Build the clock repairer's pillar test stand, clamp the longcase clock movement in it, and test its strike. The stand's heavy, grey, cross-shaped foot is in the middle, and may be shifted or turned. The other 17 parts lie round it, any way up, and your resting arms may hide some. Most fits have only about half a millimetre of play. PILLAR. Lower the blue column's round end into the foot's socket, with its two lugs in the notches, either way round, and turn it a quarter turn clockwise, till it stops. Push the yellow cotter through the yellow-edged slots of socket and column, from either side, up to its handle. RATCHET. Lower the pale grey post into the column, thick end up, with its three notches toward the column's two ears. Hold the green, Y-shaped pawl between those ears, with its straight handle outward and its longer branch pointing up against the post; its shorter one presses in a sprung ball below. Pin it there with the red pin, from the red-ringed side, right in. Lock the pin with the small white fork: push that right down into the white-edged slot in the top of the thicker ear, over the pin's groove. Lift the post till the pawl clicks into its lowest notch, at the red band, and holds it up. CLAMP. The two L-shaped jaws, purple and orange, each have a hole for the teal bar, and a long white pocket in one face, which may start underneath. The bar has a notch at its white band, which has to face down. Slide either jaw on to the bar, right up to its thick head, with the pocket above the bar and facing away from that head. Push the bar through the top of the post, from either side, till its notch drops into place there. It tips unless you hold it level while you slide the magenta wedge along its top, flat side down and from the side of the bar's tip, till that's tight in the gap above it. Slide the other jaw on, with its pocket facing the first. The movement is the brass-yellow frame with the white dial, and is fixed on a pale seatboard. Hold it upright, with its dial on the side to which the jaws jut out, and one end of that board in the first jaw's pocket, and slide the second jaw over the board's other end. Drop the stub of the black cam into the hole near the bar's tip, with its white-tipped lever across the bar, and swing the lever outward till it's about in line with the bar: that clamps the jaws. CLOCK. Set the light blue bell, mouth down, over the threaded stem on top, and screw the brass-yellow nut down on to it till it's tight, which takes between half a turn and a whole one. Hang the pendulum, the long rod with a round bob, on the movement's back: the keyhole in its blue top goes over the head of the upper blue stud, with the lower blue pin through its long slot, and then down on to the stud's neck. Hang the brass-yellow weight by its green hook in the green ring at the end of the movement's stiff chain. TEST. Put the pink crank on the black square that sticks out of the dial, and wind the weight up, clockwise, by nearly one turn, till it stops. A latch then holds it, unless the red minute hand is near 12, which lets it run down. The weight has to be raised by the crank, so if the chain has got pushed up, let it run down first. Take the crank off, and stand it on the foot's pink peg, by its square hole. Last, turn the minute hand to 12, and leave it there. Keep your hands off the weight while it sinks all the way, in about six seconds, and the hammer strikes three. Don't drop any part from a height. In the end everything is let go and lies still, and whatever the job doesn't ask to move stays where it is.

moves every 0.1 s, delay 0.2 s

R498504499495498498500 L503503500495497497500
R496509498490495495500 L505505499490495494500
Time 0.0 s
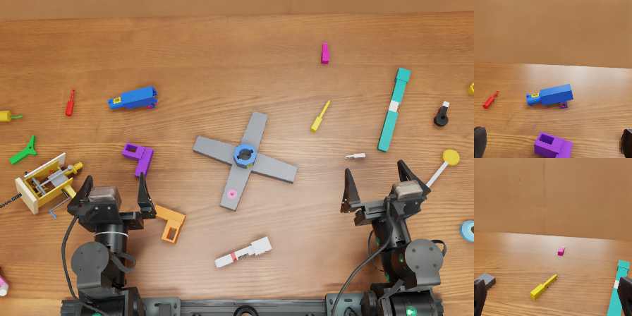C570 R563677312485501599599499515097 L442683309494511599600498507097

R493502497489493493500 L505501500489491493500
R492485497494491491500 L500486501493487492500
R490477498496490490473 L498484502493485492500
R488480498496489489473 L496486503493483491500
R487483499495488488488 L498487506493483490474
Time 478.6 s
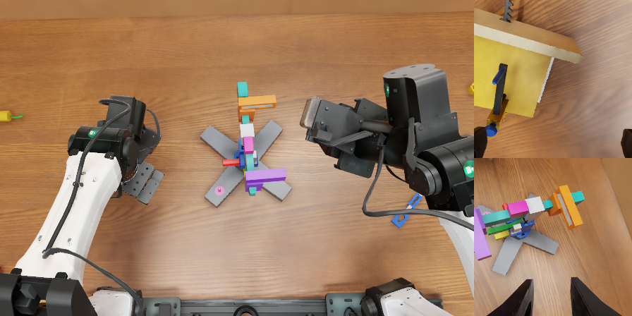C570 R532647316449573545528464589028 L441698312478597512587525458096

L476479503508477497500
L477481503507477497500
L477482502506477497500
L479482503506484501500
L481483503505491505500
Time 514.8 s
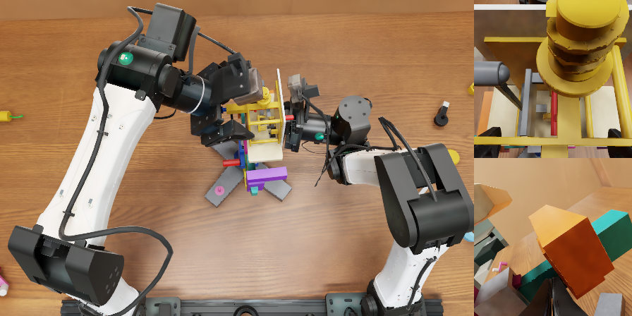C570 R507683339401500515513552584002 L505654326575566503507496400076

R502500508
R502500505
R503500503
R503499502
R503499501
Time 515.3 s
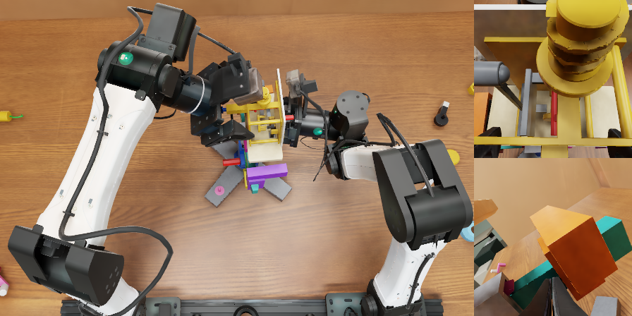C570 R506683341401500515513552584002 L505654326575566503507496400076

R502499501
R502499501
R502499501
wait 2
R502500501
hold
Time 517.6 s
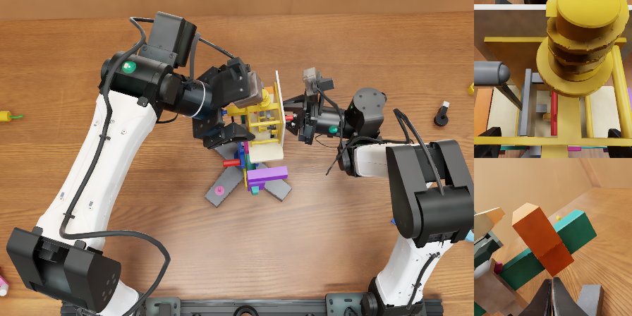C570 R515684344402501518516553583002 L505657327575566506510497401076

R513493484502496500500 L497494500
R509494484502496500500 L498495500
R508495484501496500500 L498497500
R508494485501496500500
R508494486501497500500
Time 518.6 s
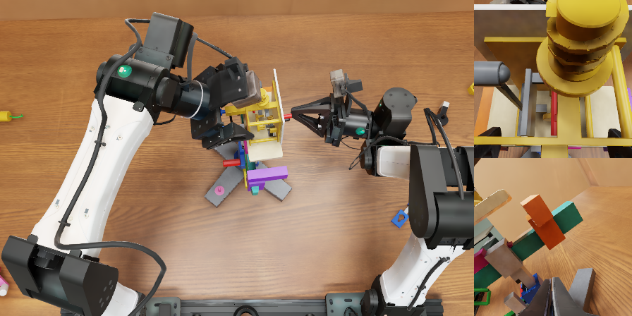C570 R528684342401501517515554583002 L505656327575566508512499401076

R499493487502497500500
R498494488
R498494488
R498494489
R498495491
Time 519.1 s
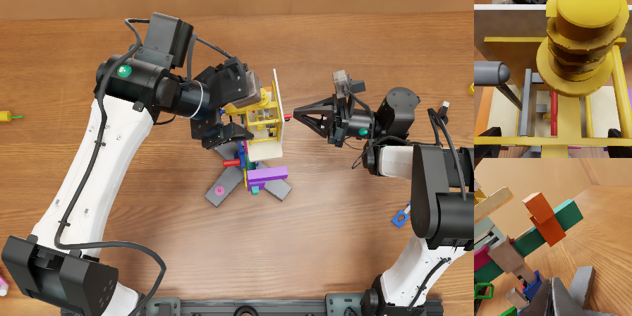C570 R529684342401501516514553584002 L505656327575566508512499401076

R499497494
R499500496
R499500498
hold
hold
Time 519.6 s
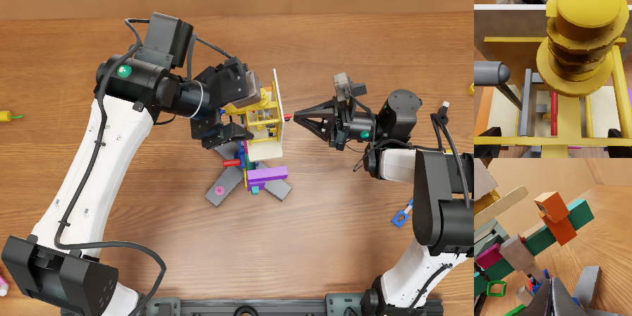C570 R529683339401500514513552584002 L505656327575566508512499401076

hold
L501503499
L501507498
L501509496
L501509496
L501506497500500500490
L501505498
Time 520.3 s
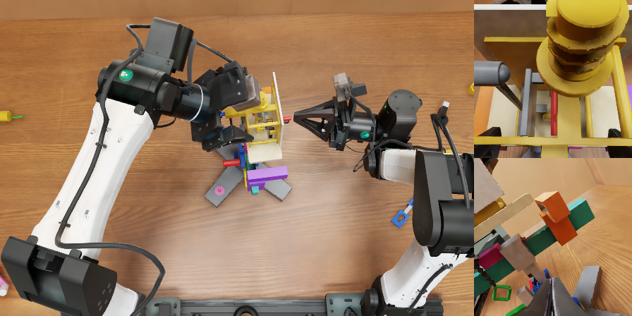C570 R529682339401500514513552584002 L505658327575565509512499401076

L501506499
L502505499
L501506500
L501506501
L501505501
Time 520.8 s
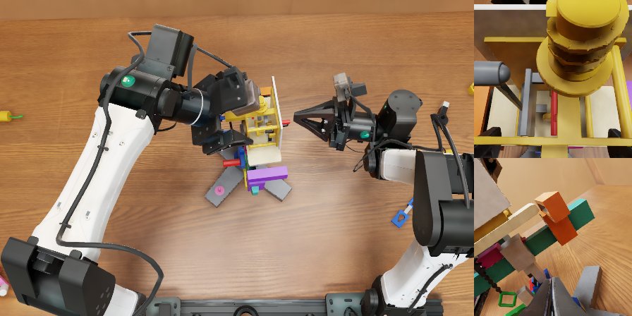C570 R529682339401500514513552584002 L505661326575565509512500401076

L500503501
L500502500
L500502500
L500502500
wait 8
L500502502
L499502504
L498502506
L498502508
L499502508
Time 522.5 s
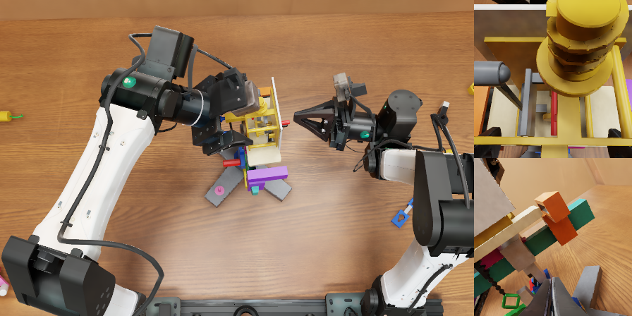C570 R529682339401500514513552584002 L504662327575565509512500401076

L501501509
L501498508
L501498507
L501498506
L502498505
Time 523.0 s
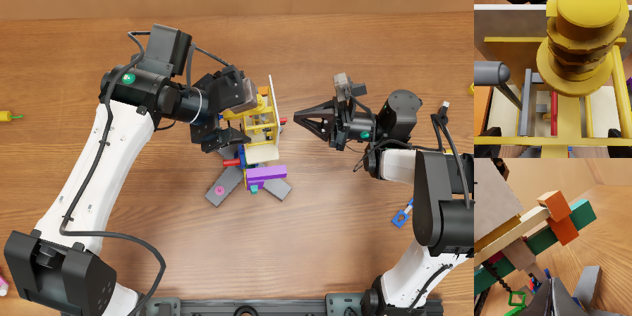C570 R529682339401500514513552584002 L504663328575566509513499401076

L502498505
L501498504
L501498503
L501498502
L500499502
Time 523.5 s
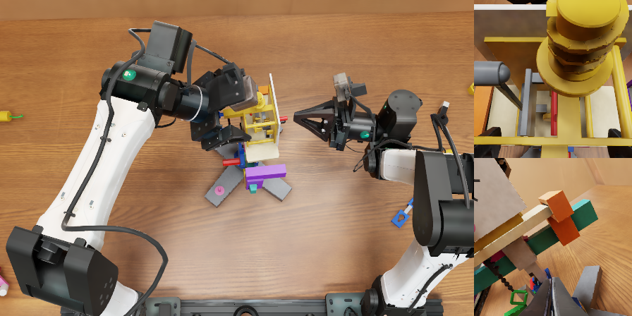C570 R529682339401500514513552584002 L504663329575566509513498401076

L500499502
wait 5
L501498502
L501498503500501500490
L502498503
L502498504500502500490
L501498504
L502498504501503500490
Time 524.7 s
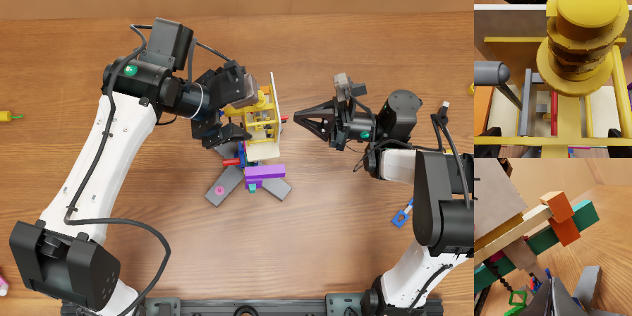C570 R529682339401500514513552584002 L504663329575566507512497401076

L501500502
L502500499
L504498498499501500490
L505497498
L505497498
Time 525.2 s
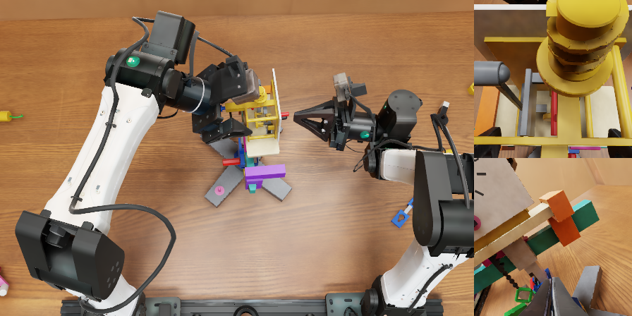C570 R529682339401500514513552584002 L504663331575566505509498400076

L506497498
L504498498
L502498499
L501498499
L500499499
hold
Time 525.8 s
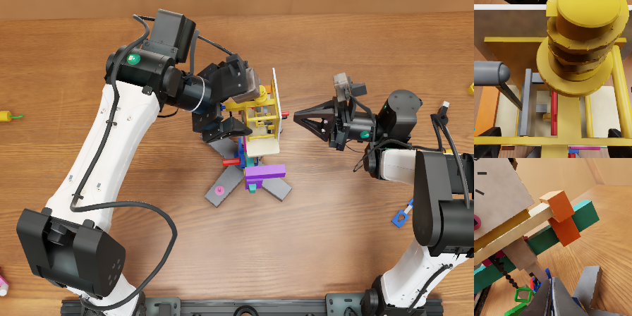C570 R529682339401500514513552584002 L505663332575566505509497400076

L501499499
L501499499
hold
L501499499
L500499499
L500499499
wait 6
L499499501499501499490
L498499502498502499490
L498500502
L499501502
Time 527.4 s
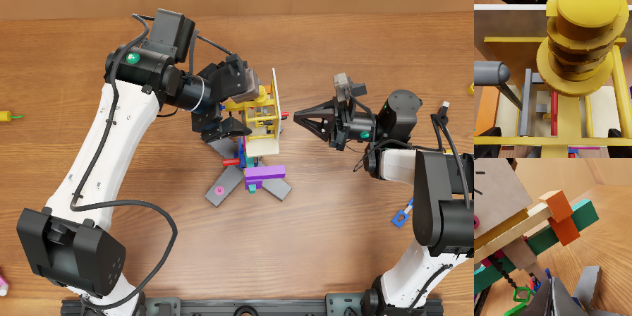C570 R529682339401500514513552584002 L504662331575566504508496400076

hold
hold
hold
R503481492496502500500
R506461484492503500500
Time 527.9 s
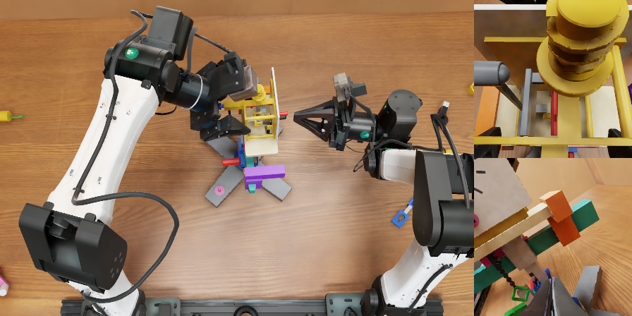C570 R529682339401500514513552584002 L504662332576565502507495400076

R502445475493504499500
R499442471495505499500
R493451467495507498500
R486460465492507498500
R482472467491507498500
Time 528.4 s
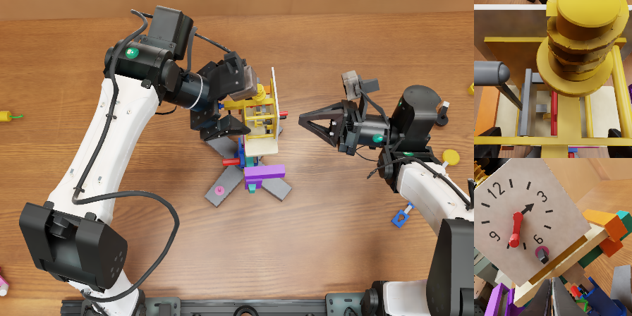C570 R529665329402503518516565574002 L504662332576565502507495400076

R480481470490507499500
R481490475489507499500
R480499476487508499500
R479504476487508499500
R480508477487509498500
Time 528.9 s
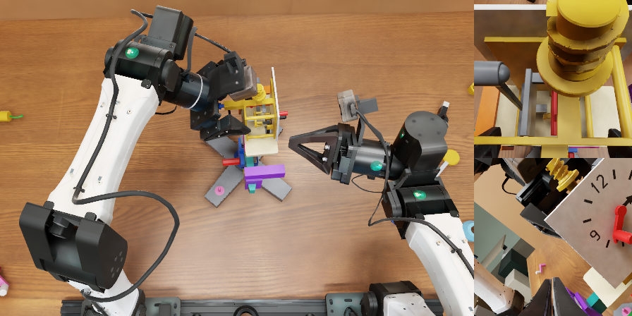C570 R521653312403508523521572566002 L504662332576565502507495400076

R482518481488510498500
R484527485489510498500
R487533490489510498500
R491533496491510498500
R494529500494509499500
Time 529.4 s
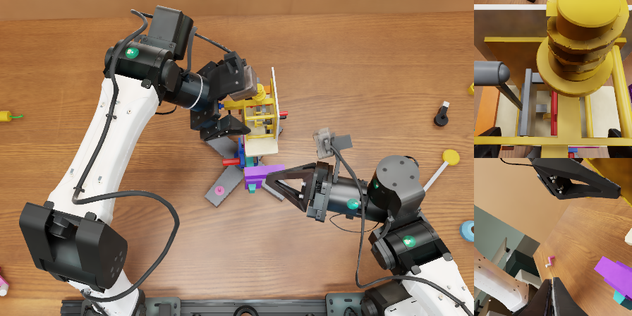C570 R512658298404514525526580554002 L504662332576565502507495400076

R496526502495508499500
R497522502496506499500
R498517501497505499500
R498511502499504500500
R498508504
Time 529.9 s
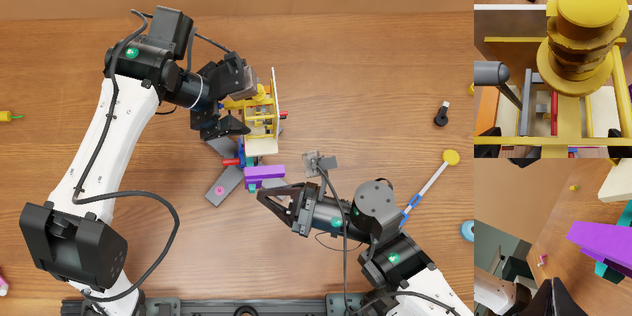C570 R509669295407518531531583546002 L504662332576565502507495400076

R499507506
R499510507
R499512508
R499513507
R499511506
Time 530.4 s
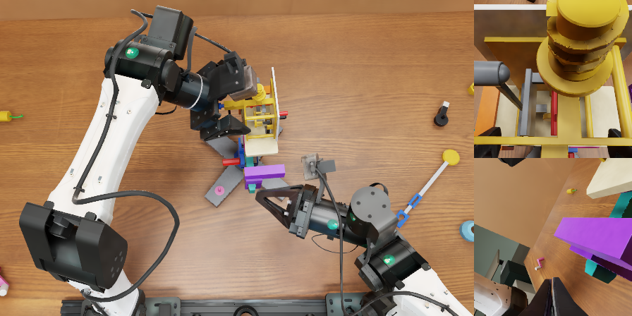C570 R509671296407517533531583546002 L504662332576565502507495400076

R500508505
R500505504
R500504504
R500503504
R500503503
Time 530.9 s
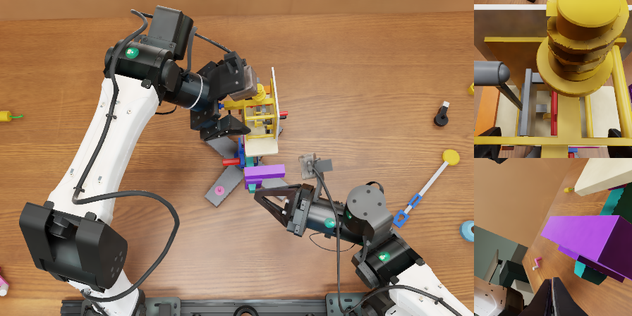C570 R508674297407517533532584545002 L504662332576565502507495400076

R500501501
hold
hold
hold
R500502504
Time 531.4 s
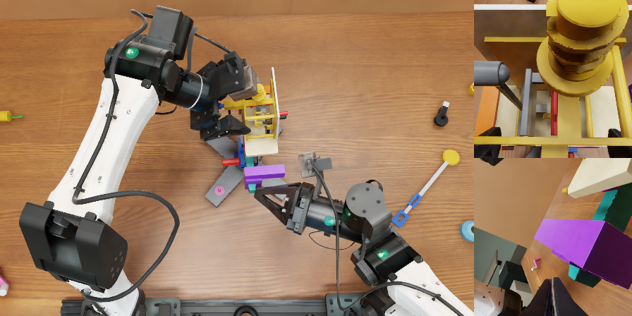C570 R508675298408518534532584544002 L504662332576565502507495400076

R500503509500500500500
R499505515
R498504517
R498499513
R498497515
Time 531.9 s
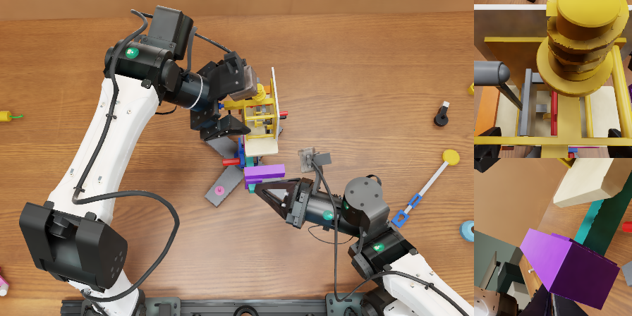C570 R508677301407518533532584544002 L504662332576565502507495400076

R499497519
R499498521500504499500
R500499518500504498500
R501500517500505498500
R501500517500504498500
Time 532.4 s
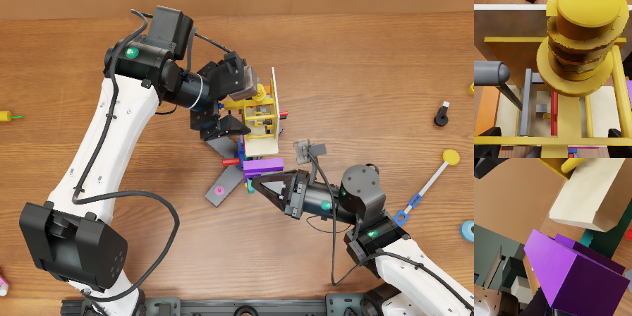C570 R507677304406517529529584545002 L504662332576565502507495400076

R501500515500504499500
R501500516500504499500
R500500515500503499500
R501500516499504498500
R501500515499505498500
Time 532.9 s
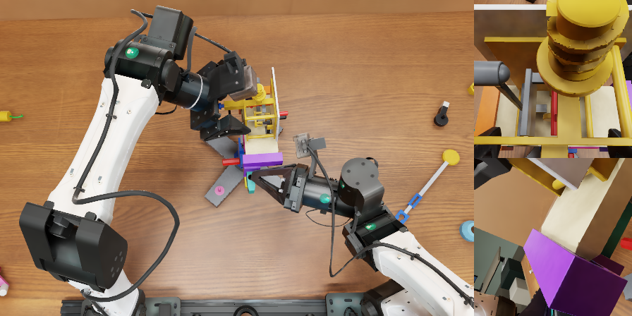C570 R507677307406516529529584546002 L504662332576565502507495400076

R502500516500506498500
R502500516500507498500
R502500515500507498500
R502500515500507498500
R502500515500507498500
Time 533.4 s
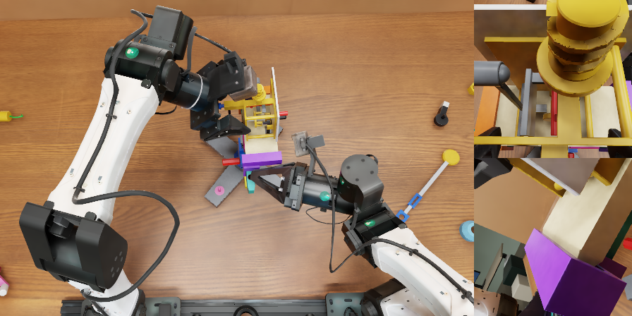C570 R507677307405516527528584546002 L504662332576565502507495400076

R502500515500507498500
R502500515500507498500
R502500515500507498500
R502500515500507498500
R502500515500507498500
R503500515500507498500
R503500515500507498500
R503500515500507498500 L499500500502501499490
R503500515500507498500 L498500501504501498490
R503500515500507498500 L497501500503502498490
R503500515500507498500 L496502499502504498490
R503501511499506498500 L499501498503502499490
R502501509500505499500 L502500498504499499490
R502501507500504499500 L501501498502499499490
R502501507500504499500 L499500499500500500490
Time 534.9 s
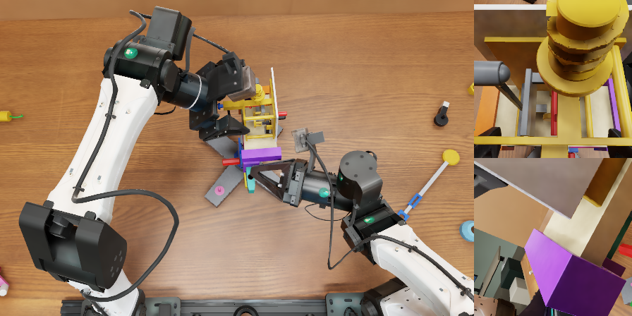C570 R507677309406517529529584545002 L504662332576565502506496400076

R502500507500504499500
R502501506500504499500
R502500506500504499500
R502500506500504499500
R502500506500504499500
R502500506500504499500
R502500506501504499500
R502500506501504499500
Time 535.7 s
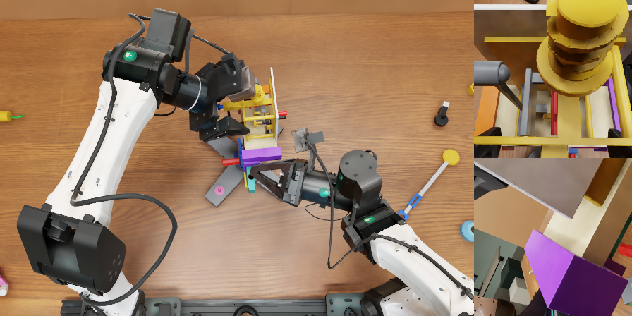C570 R507677309406517529530584545002 L504662332577564503507496400076

R502501506501504499500
R502501506500504499500
R502501506500504499500
R502500506500504499500
R502500506501504499500
R512497496500502500500
R521493486500500500500
R530491486498501497540 L500500501500500500514
R530488485499498496540 L499501501500499500512
R526484489499495495539 L499501501499499501510
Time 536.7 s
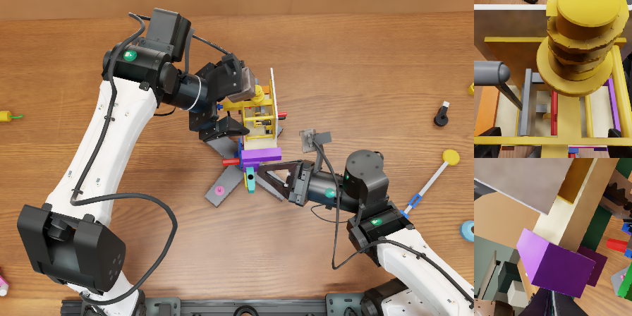C570 R512678309409523534536585538013 L504662332576564502506496400076

R524475496502493495522 L501506496496499501500
R525474500503493495510 L501506496495498501500
R525476503504492495500 L501506496494498501500
R517479503505491498500 L501506496494498501500
R516481506506491499500 L498504496495498501500
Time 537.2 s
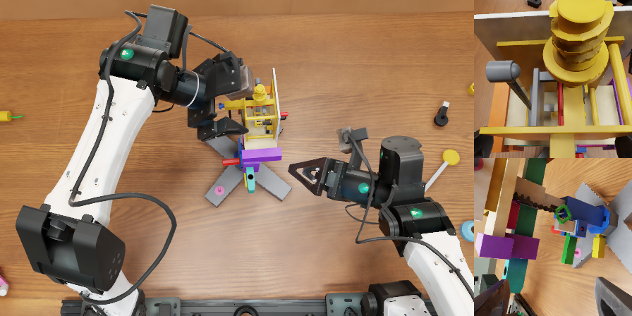C570 R530681311420546538555582516063 L503661333577564505505501400087

R519483508504492499500 L496502496495498501500
R523485512503494498500 L494499496496499501500
R512483510507493500500 L495498497
R513485512507494500500 L492493498
R518488513503496499500 L489490497
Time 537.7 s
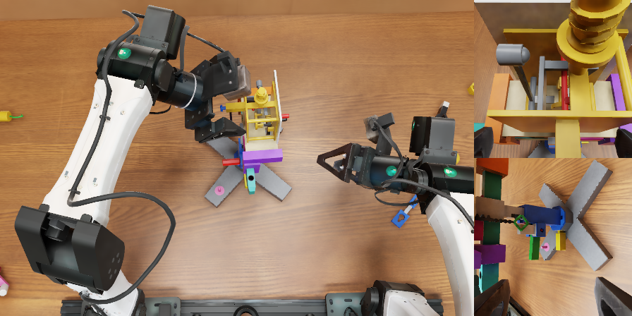C570 R544682316428560535565575507063 L501661333576565504507498400087

R525491518501498498500 L486487498
R516490515504497499500 L491490498
R517490516504498499500 L498495498501503498500
R520492517502499499500 L503499497500503498500
R525495521501501498500 L504500496499503498500
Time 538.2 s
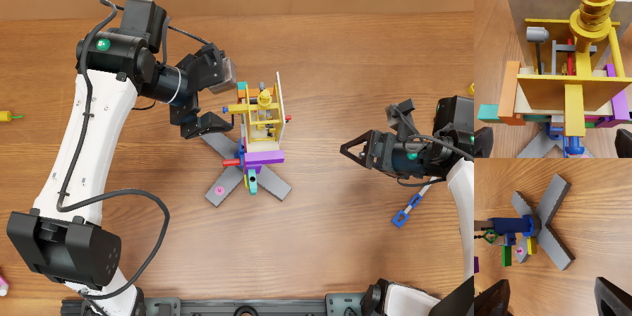C570 R556684321435569532574568502063 L496657333575566505510497401087

R516493517502500500500 L504500496499503498500
R516494517501500500500 L504499496499503498500
R519494519501500499500 L504499497499502498500
R525497523500502498500 L503498498
R516496518 L502499498
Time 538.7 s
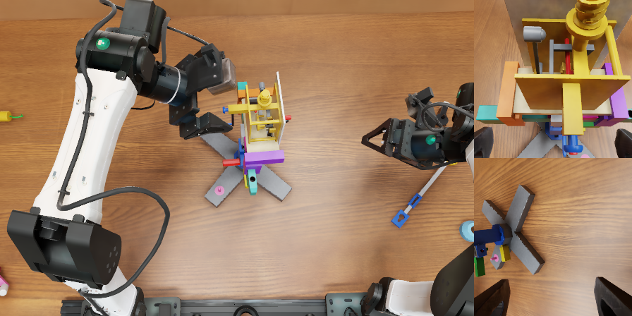C570 R568686326444577529580560495063 L496657332575566504508497400087

R516497519501501500500 L502499499
R518498520500502499500
R524500525499503498500
R516499519500502500500
R517500520500503499500
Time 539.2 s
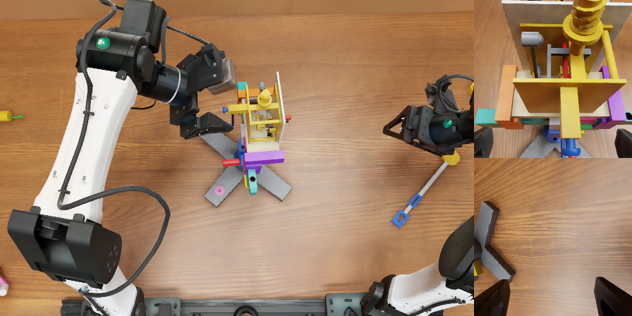C570 R582690334456586525586549486063 L496657332576565503507496400087

R519500521499503499500
R524503525498504497500
R515502520499504500500
R515503520499504499500
R519503522498505498500
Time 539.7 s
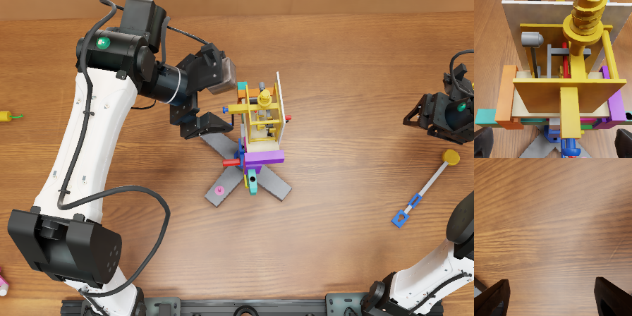C570 R596695340467592520591537479063 L496657332576565503507496400087

R525507526498507497500
R516506519499506499500
R515507519498506498500
R518507521497507497500
R523510526497508495500
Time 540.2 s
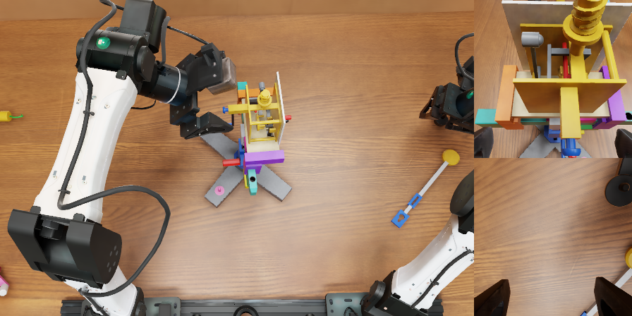C570 R608700346479597513593523472063 L496657332576565503507496400087

R521515523495508494500
R518514521495508494500
R513511519497508495500
R507508518499507497500
R500508516500505500500
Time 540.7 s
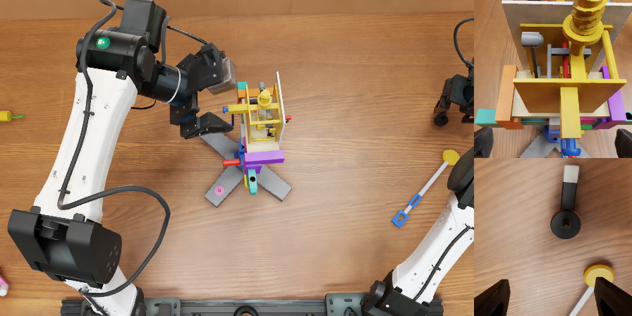C570 R620706352495600503593506463063 L496657332576565503507496400087

R494509514502504502500
R490509513503503503500
R487508512503502504500
R487510513503502505500
R487512514503502505500
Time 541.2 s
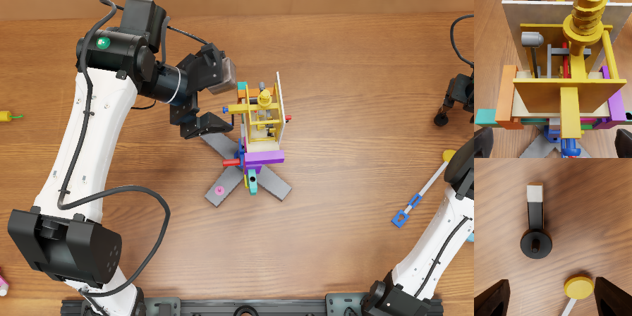C570 R626709353503600497591496459063 L496657332576565503507496400087

R488511515504502505500
R488506516506502505500
R487502516507502505500
R485501515506501506500
R484501514506501507500
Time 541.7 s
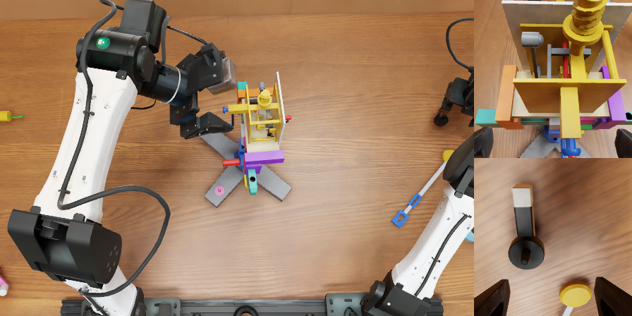C570 R627713353505600494590493458063 L496657332576565503507496400087

R483501513506501507500
R483501513505501507500
R484501511505501507500
R485500510504500506500
R488500508503499505500
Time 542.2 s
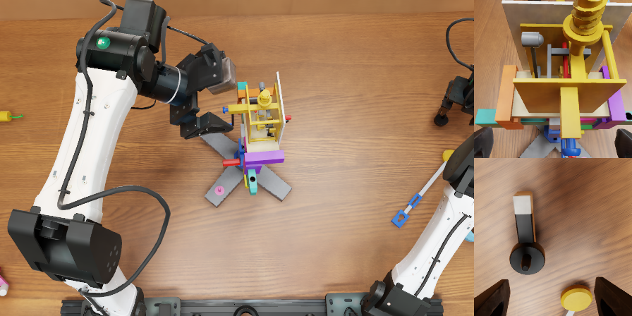C570 R627713354505600496590494456063 L496657332576565503507496400087

R492500505502499504500
R497500503
hold
hold
hold
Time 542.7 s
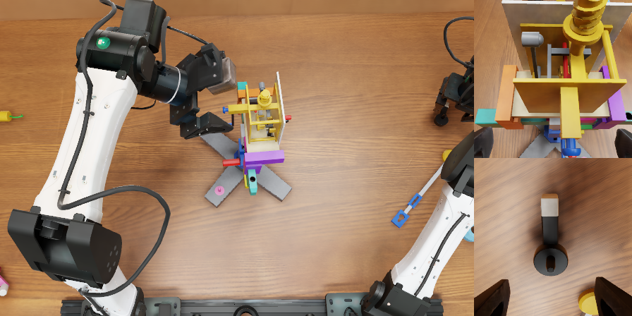C570 R624713357500600499590500456063 L496657332576565503507496400087

hold
R501500498
R501500498
R501500498
R501500498
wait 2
R500509498
R499516499500500499500
R498517497
R498514495
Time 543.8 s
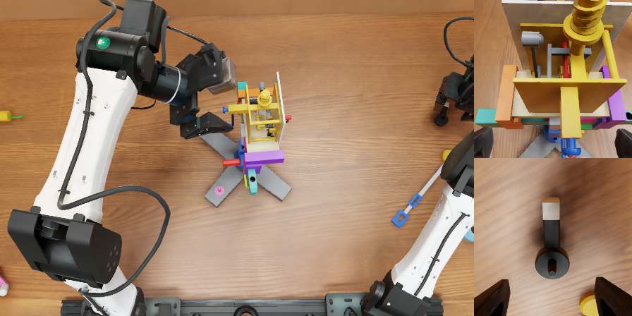C570 R624715358500600501590500456063 L496657332576565503507496400087

R499511497
R499509498
R499508497
R499504498
R499505497
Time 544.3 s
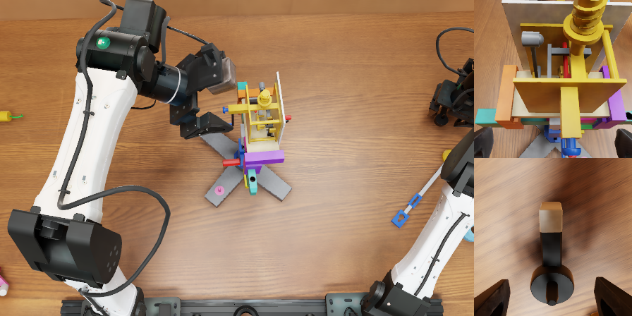C570 R623721357500600500590500456063 L496657332576565503507496400087

R499506498
R499507498
R499506498
R499504498
R499503497
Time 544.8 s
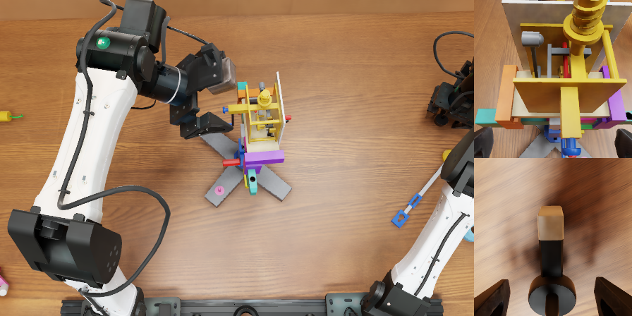C570 R623724357500600500590500456063 L496657332576565503507496400087

R499503497
R499503497
R499502497
R499501498
hold
R501497501
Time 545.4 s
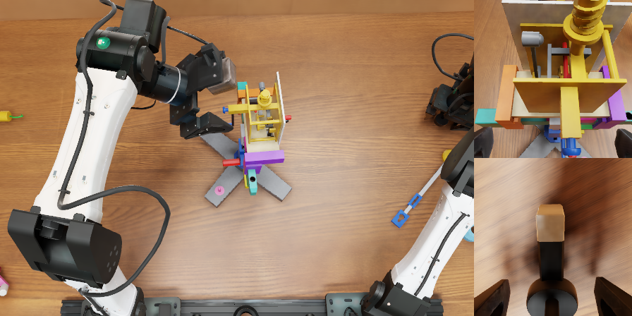C570 R623725356499600500590500456063 L496657332576565503507496400087

R500496501
R500496501
R500496501
R500497501
R500497501
R500497501501500500460
R500497501501500500460
R500497501501500500460
R500497501501500500470
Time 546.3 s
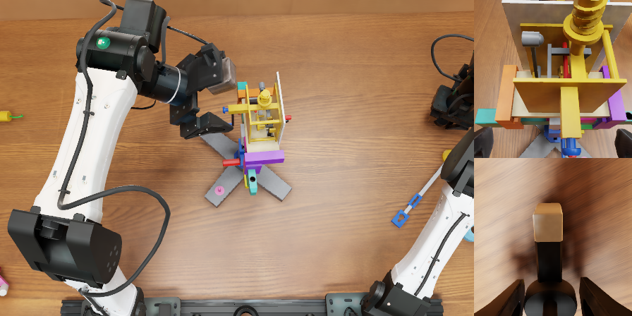C570 R623726356500600499590500456036 L496657332576565503507496400087

R500497501501500500470
R500497501501500500470
R500491500
R500486500500500500490
R500481500
R501477502
R503479506
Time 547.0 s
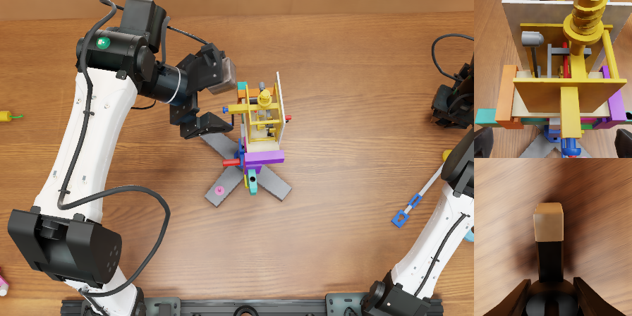C570 R623725355500600499590500456032 L496657332576565503507496400087

R503483507503500498490
R503488506
R502490505
R502490505
R502490505
